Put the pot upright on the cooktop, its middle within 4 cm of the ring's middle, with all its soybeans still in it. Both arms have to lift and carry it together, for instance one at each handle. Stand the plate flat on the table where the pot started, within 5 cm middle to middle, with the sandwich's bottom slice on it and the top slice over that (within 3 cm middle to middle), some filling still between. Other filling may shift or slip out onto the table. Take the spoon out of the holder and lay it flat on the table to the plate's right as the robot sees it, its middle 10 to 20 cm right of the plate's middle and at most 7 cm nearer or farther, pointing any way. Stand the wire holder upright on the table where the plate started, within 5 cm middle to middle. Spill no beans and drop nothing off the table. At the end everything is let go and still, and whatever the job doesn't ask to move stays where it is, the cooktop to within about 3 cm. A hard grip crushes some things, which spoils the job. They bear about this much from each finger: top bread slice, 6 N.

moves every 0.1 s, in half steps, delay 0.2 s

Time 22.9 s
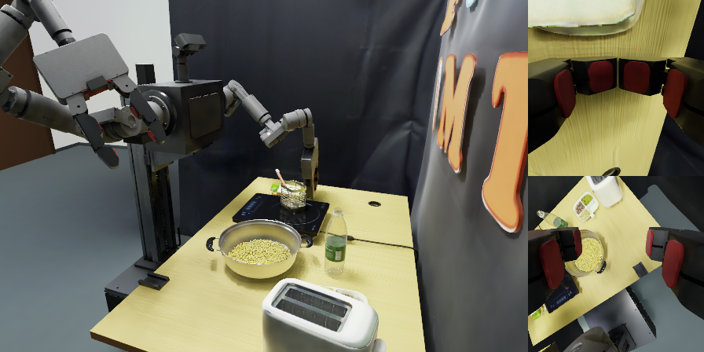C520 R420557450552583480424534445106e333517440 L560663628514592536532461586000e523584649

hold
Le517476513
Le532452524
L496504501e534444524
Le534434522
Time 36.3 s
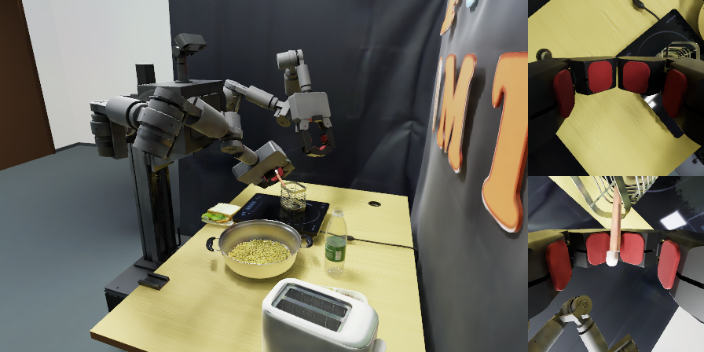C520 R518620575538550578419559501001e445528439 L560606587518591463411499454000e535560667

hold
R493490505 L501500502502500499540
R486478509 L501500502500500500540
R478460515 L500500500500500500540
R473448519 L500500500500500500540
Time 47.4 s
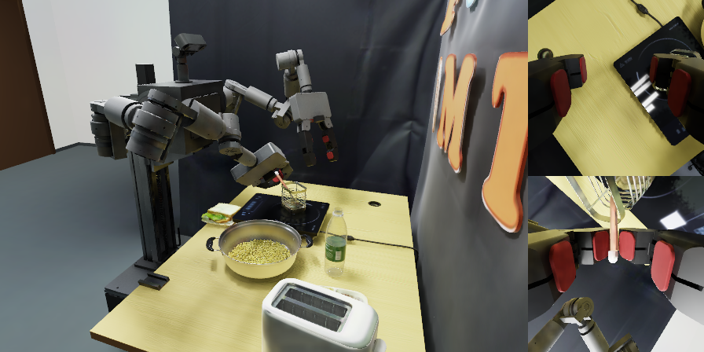C520 R517621571538550578419559501003e443529436 L561605584521591464414499449106e534561661

hold
hold
hold
hold
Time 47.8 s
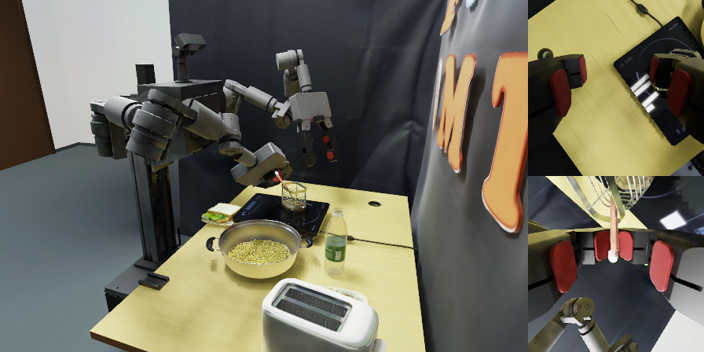C520 R517621571538550578419559501004e443529436 L561605584521591464414499449106e534561661

hold
hold
hold
hold
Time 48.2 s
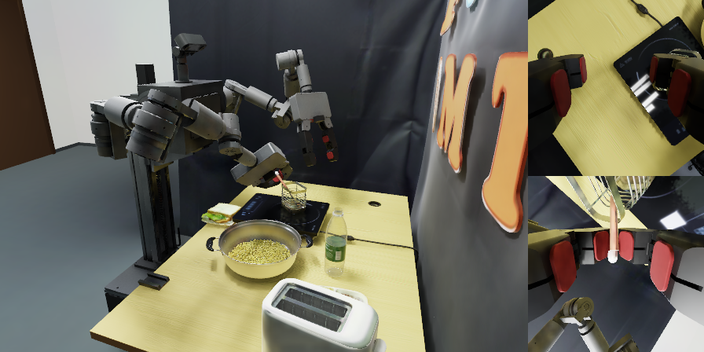C520 R517621571538550578419559501006e443529436 L561605584521591464414499449106e534561661

hold
hold
hold
hold
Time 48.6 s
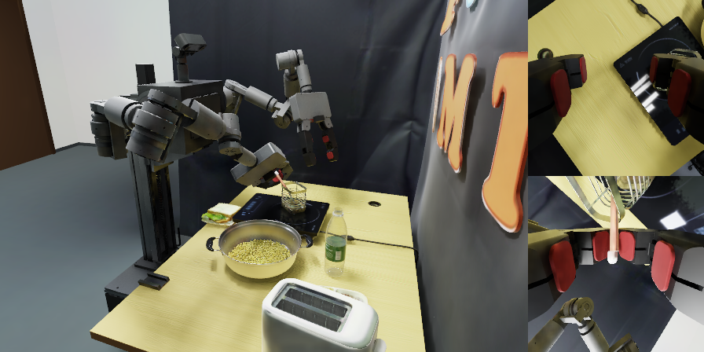C520 R517621571538550578419559501003e443529436 L561605584521591464414499449106e534561661

hold
hold
hold
hold
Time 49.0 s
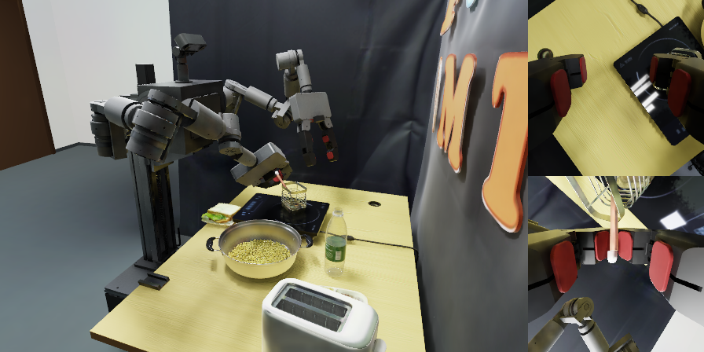C520 R517621571538550578419559501003e443529436 L561605584521591464414499449106e534561661

hold
hold
hold
hold
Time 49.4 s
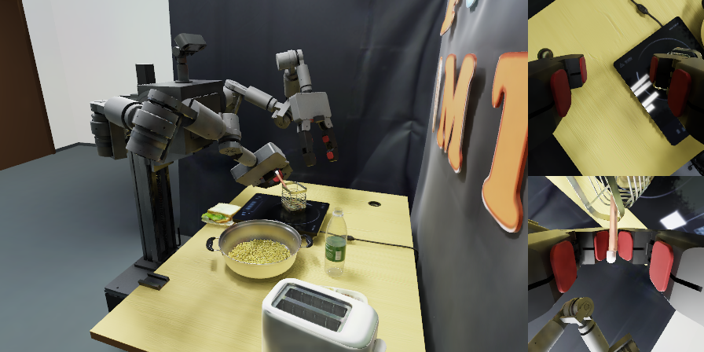C520 R517621571538550578419559502004e443529436 L561605584521591464414499449106e534561661

R494490502
R488480507
R478462510
R473448512
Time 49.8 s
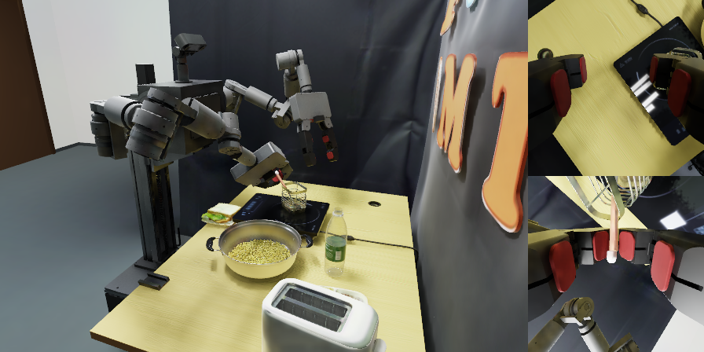C520 R517620571538550578419559502003e442527437 L561605584521591464414499449106e534561661

R479430506
R488420496
R494412489
R494412489
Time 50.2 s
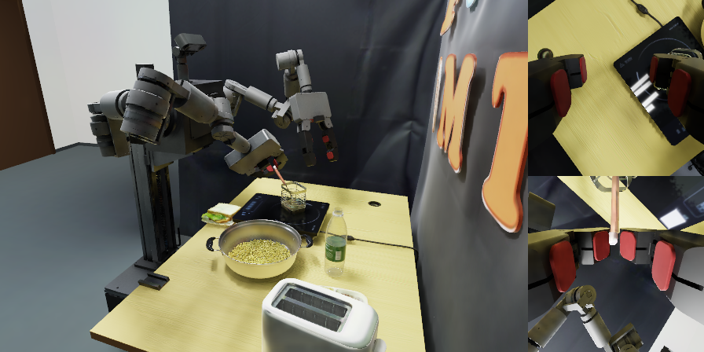C520 R512608573538550578419559502003e438516438 L561605584521591464414499449106e534561661

R497434492
R498460494
R499480496e489498493
R499496498e497506492
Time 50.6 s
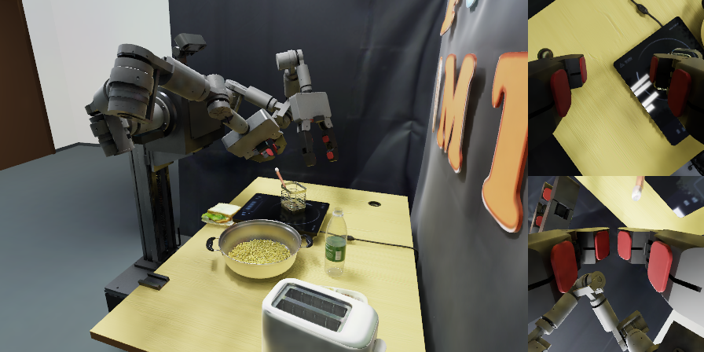C520 R511593571538550578419559501010e429506438 L561605584521591464414499449106e534561661

hold
hold
hold
R501500502500500500505
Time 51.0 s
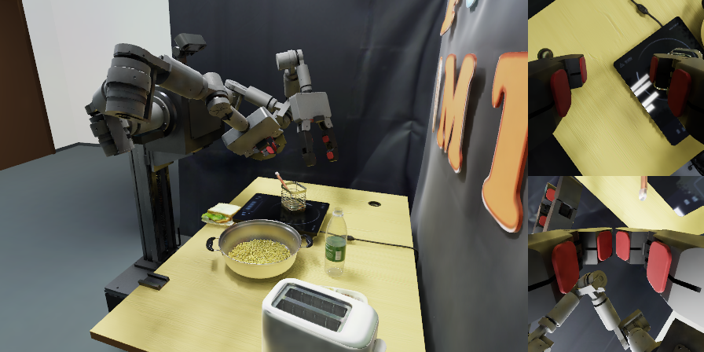C520 R511591570538550578419559502003e428506437 L561605584521591464414499449106e534561661

R500500500500500500505
R500500500500500500505
hold
hold
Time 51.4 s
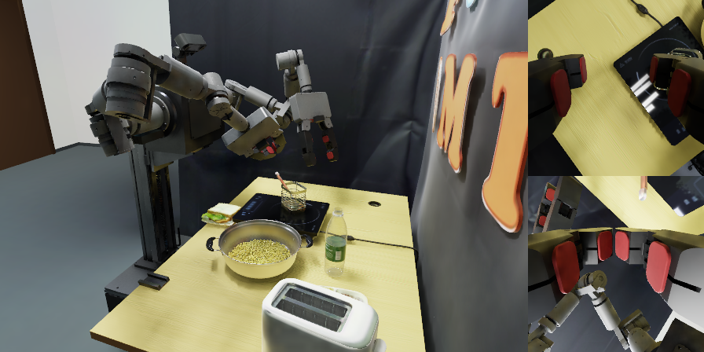C520 R511591570538550578419559502004e428506437 L561605584521591464414499449106e534561661

hold
hold
hold
hold
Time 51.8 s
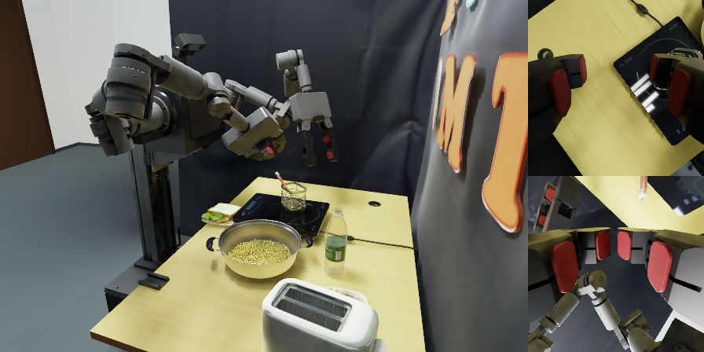C520 R511591570538550578419559502008e428506437 L561605584521591464414499449106e534561661

hold
hold
hold
hold
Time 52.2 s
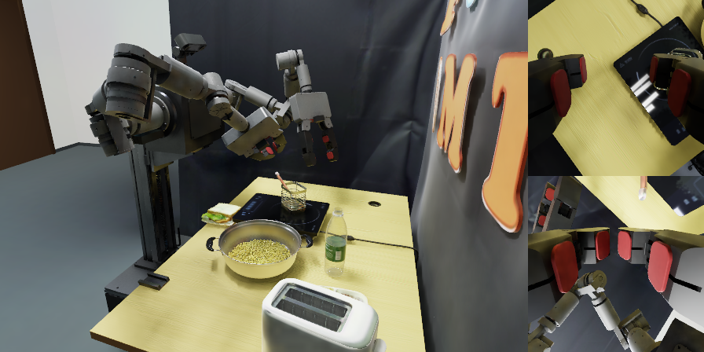C520 R511591570538550578419559502010e428506437 L561605584521591464414499449106e534561661

hold
hold
hold
hold
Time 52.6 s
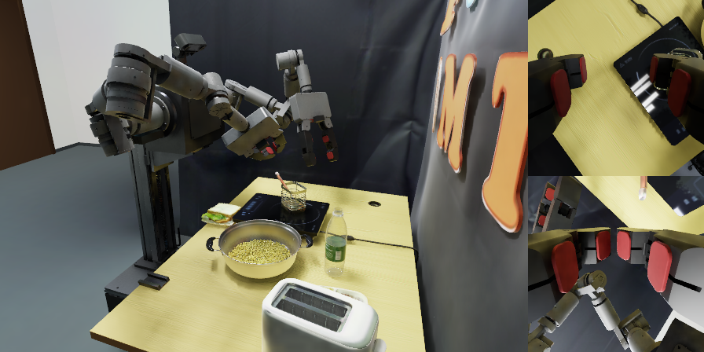C520 R511591570538550578419559502007e428505438 L561605584521591464414499449106e534561661

R500506496494500500540
R502512493485500501540
R502524489471498502540
R503534484461498504540
R504540482455498504540
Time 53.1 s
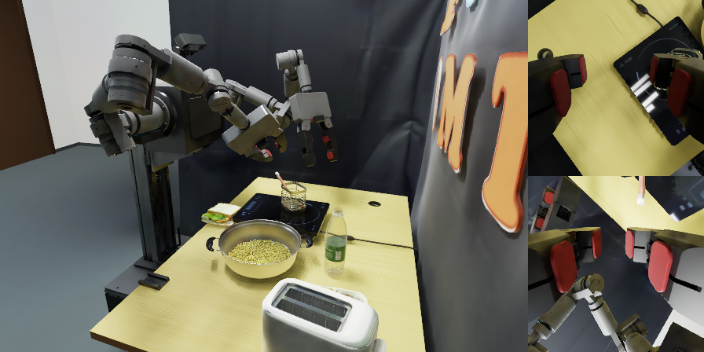C520 R511593569537556574419558497058e428500444 L561605584521591464414499449106e534561661

R503544480450496504523
R501542480450496504507
R502540482455498504500e506474619
R501530487467498502500e509494578
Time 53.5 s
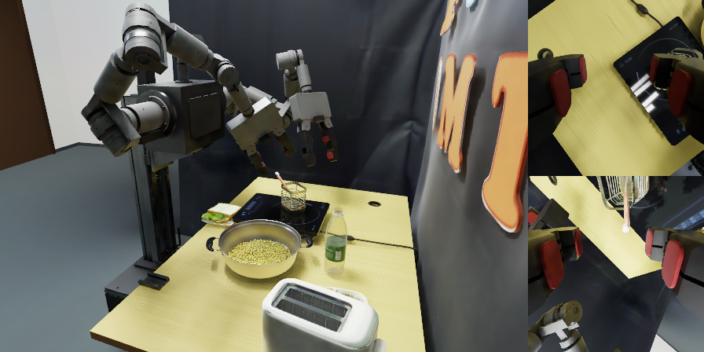C520 R512602566534578552417551477106e427484469 L561605584521591464414499449106e534561661

R501520491477498502500
R500510496490500502500
hold
hold
